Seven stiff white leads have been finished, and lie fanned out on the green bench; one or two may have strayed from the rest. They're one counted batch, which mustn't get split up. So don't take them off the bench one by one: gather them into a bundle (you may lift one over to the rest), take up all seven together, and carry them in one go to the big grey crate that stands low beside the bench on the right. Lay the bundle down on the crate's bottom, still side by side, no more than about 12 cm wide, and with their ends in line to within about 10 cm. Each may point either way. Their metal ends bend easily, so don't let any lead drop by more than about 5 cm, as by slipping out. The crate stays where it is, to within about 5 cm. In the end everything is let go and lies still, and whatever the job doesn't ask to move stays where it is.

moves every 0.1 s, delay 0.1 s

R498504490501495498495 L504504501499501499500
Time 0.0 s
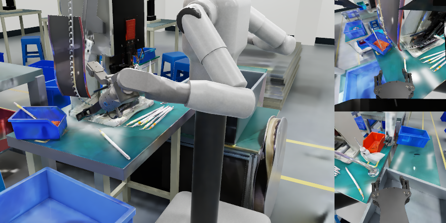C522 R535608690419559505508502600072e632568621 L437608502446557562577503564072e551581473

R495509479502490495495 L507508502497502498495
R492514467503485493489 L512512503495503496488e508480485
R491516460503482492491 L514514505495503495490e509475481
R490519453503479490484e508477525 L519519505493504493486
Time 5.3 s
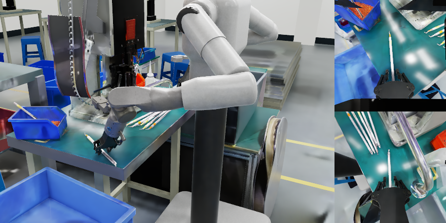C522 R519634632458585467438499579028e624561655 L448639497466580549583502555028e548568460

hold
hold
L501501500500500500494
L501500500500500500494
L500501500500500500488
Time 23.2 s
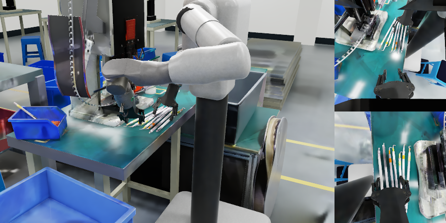C522 R496638570464584460412484545072e584597638 L473620518509577563599501485043e539547448

R479500513504504499500
R479500512503504499500
R480500512503504499500
R483499512503503499500
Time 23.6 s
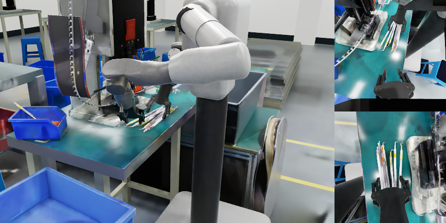C522 R489638575464587466415484549072e577598639 L473620518509577563599501485043e539547448

R485499510503503499500
R491499505
R497499501
hold
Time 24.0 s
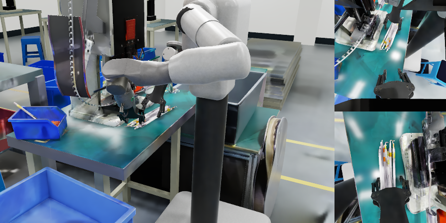C522 R484638578464588470416484552073e571598640 L473620518509577563599501485043e539547448

hold
R500501499499500498500
R500502497497501496500
R499502497496502494500
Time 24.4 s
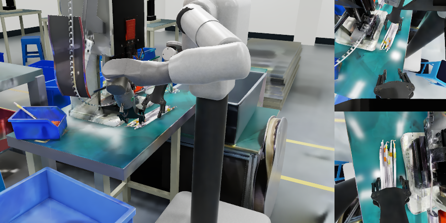C522 R484638577466589469416486552073e570598640 L473620518509577563599501485043e539547448

R500502496496502492500
R498501497497502493500
R497501498497502495500
R498500499498501497494e490496509
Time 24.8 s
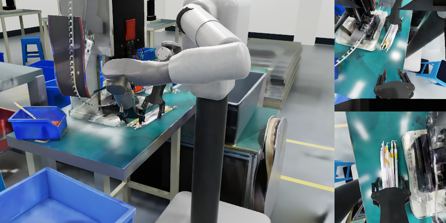C522 R485639576474590465416497555073e567598639 L473620518509577563599501485043e539547448

R499500500499500499494e491495512
R499501503501500500488
R501501501500500499488
R501500500500500500488
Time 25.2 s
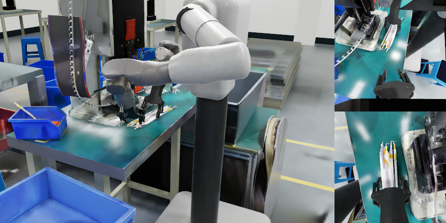C522 R484639576475590464417499555062e564597642 L473620518509577563599501485043e539547448

R500500500500500500488
R500500500500500500488e496497506
R500500500500500500488e496498506
R500497501501500500488
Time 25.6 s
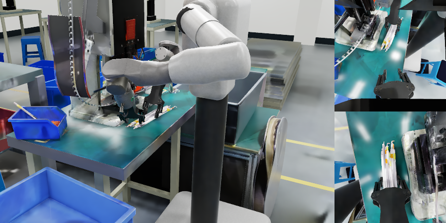C522 R484639575475590464417499555050e564597642 L473620518509577563599501485043e539547448

R501494500500500500488
R502489498499500500488
R503486500499500500488
R504486498498500500494
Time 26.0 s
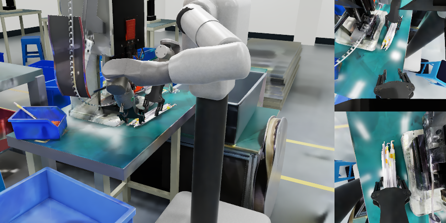C522 R485636576475590465416498555047e564597641 L473620518509577563599501485043e539547448

R503488499499500500494
R503493499500500499494
R501497499501501499504
R501498499
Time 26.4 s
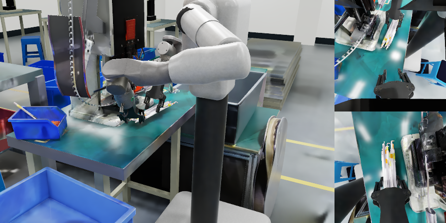C522 R486633576474589463416498554048e565597642 L473620518509577563599501485043e539547448

R501498499
hold
hold
hold
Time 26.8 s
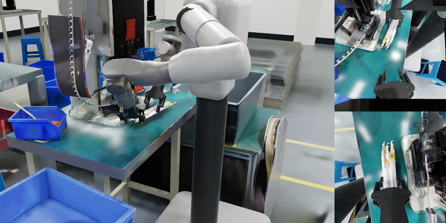C522 R486633576475589463416499554048e566597642 L473620518509577563599501485043e539547448

R509499512500500500500
R518498523
R527498539
R534497547e546478537
